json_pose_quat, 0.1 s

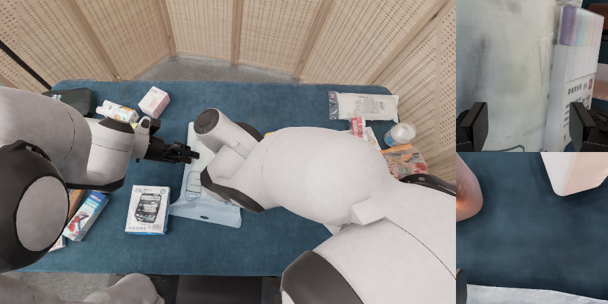R 443 -49 47, 3 -35 -94, -100 1 -4, 85. L 437 137 72, 6 -82 -58, 6 -57 82, 50. Camera 172 -7 843, 36 3 -93, 10 -99 1
{"right": {"position": [0.443, -0.049, 0.047], "rotation": [0.111, 0.688, -0.703, 0.138], "gripper": 0.085}, "left": {"position": [0.437, 0.137, 0.072], "rotation": [0.461, 0.887, 0.042, 0.013], "gripper": 0.050}}

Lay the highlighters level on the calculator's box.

{"right": {"position": [0.447, -0.015, 0.043], "rotation": [0.060, 0.707, -0.700, 0.084]}, "left": {"position": [0.444, 0.133, 0.062], "rotation": [0.454, 0.890, 0.033, 0.014]}}
